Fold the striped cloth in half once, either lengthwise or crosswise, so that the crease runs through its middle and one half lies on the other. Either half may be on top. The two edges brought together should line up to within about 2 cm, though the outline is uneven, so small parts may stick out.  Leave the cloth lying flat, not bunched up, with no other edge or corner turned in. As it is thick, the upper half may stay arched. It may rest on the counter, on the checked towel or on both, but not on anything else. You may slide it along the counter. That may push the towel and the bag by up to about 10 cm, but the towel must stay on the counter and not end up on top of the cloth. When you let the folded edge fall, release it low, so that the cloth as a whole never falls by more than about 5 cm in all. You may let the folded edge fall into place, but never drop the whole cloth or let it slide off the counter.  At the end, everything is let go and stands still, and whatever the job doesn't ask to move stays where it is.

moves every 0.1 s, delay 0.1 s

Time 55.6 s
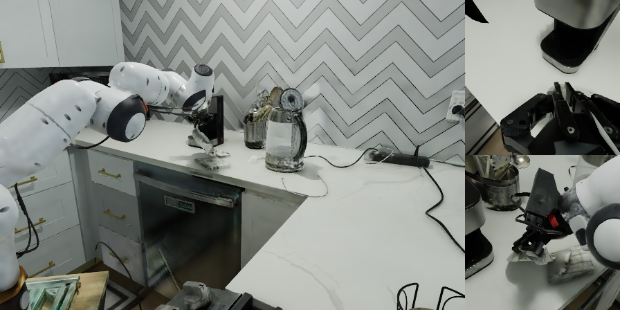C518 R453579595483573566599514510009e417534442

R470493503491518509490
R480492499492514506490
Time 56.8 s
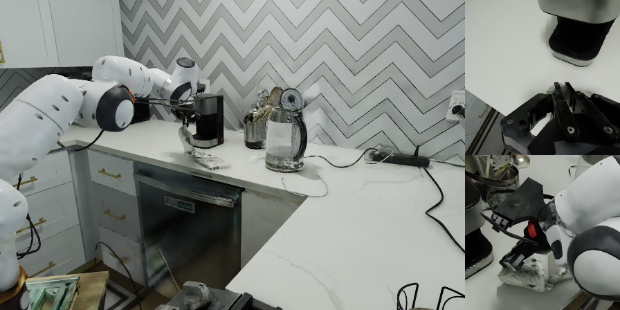C518 R444577595488578561597522491009e410531444

R500503500
R500503500
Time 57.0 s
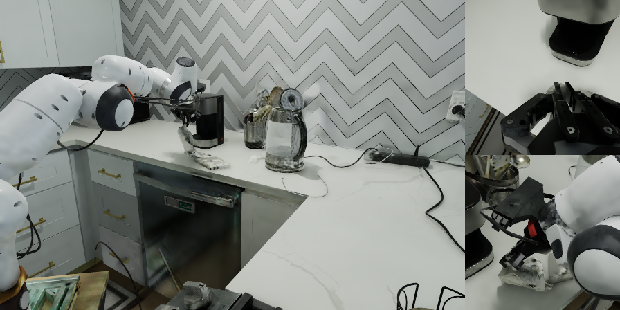C518 R444577595488578561597523491009e410531444

R500503500
R500502500
hold
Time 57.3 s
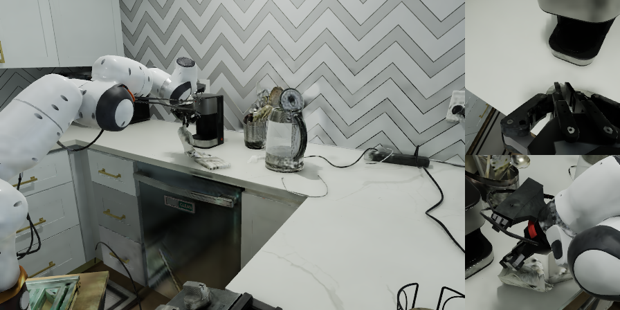C518 R444578595487578561597523491009e410531444

hold
hold
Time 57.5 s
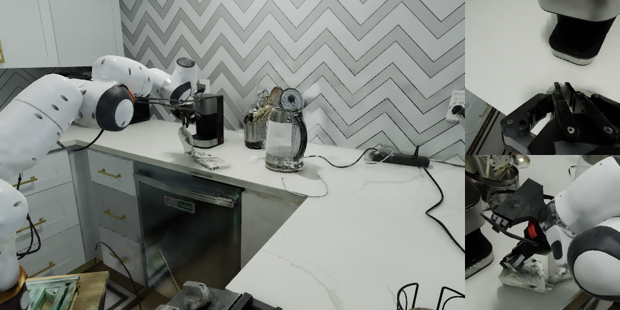C518 R444578595487578561597523491009e410531444

hold
R496499504
R491499507502500500490
R482500513502501501490
R474500518503503502490
